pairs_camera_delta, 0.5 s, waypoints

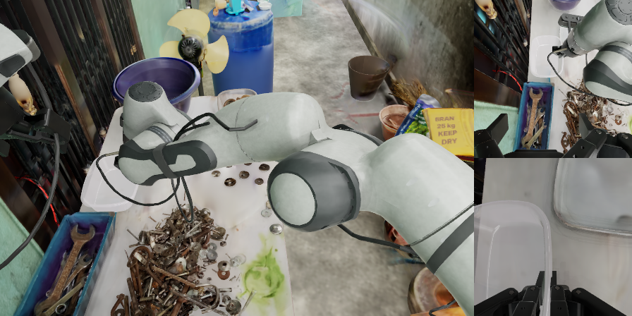R -276 55 1010, -24 55 80, 97 10 23, 11. L -322 -14 576, 0 36 93, 100 -5 2, 88. Camera 753, -3 -74 -67

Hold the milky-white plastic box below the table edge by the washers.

R: position x=+8 y=-35 z=-32 rotation rx=-0.1 ry=+0.2 rz=-0.1 grip=-10
